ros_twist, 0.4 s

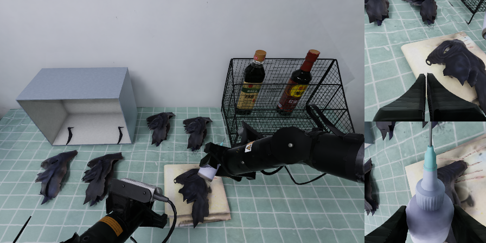R 284 -44 125, 30 51 -81, -18 -80 -57, 43. L 228 102 97, 73 -42 -54, -38 -91 19, 0. Camera 26 38 561, 69 -2 -72, -2 -100 1

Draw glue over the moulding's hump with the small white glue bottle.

right_twist: {linear: {x: -0.018, y: -0.118, z: -0.027}, angular: {x: -0.70, y: -1.45, z: 0.98}}
right_gripper: {position: 0.037}
left_twist: {linear: {x: 0.097, y: 0.203, z: 0.022}, angular: {x: -0.14, y: 0.08, z: 0.59}}
left_gripper: {position: 0.000}
